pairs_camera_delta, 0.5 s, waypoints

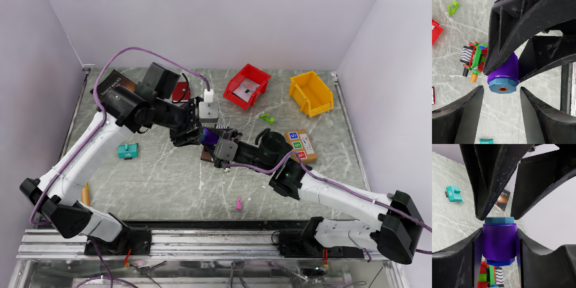R -24 -19 787, -92 -35 16, 31 -92 -22, 40. L -46 -29 771, 73 23 64, 2 94 -35, 48. Camera 953, 3 -52 -85

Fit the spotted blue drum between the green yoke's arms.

R: position x=+0 y=+0 z=+0 grip=-40 | L: position x=-23 y=-12 z=-28 rotation rx=-4.4 ry=-0.8 rz=-6.0 grip=+1
